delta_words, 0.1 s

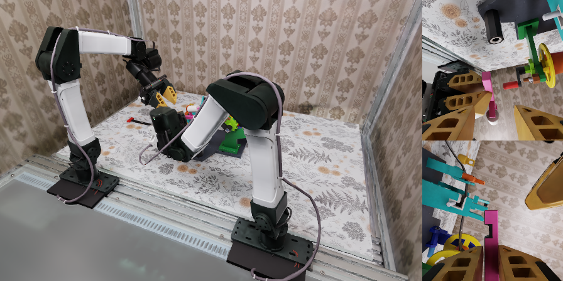R -97 424 729, 12 11 99, -32 -94 14, 11. L -145 394 781, 67 63 -39, 59 -13 80, 35. Camera 598, 0 58 82, 100 0 0

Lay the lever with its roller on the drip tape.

R right 5 near 1 cw 1 tipright 1 close 11 L right 3 down 8 near 3 tipnear 2 ccw 1 tipleft 1 open 1
